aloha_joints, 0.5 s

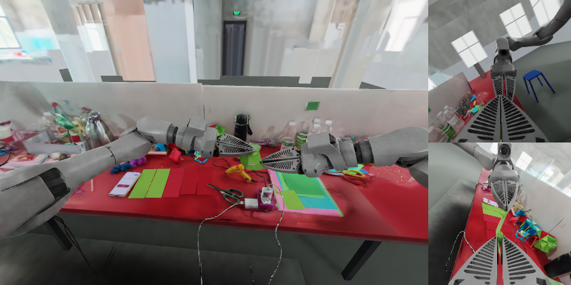R joints -55 -61 11 -117 26 -9 59, 516 -145 261, 43 79 -44, 85 -19 48, 7. L joints -9 42 65 -75 -47 -27 -66, 515 -87 314, -13 -98 -16, -85 19 -49, 0. Base. Camera 43 26 612, 87 1 -50, 0 -100 -1
[-0.148, 0.730, 1.131, -1.307, -0.822, -0.477, -1.153, 0.00, -0.953, -1.073, 0.200, -2.048, 0.445, -0.151, 1.038, 0.06, 0.000, 0.000, 0.000]

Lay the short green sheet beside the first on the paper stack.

[-0.145, 0.733, 1.132, -1.314, -0.817, -0.473, -1.149, 0.27, -0.952, -1.073, 0.200, -2.049, 0.451, -0.152, 1.037, 0.00, 0.000, 0.000, 0.000]
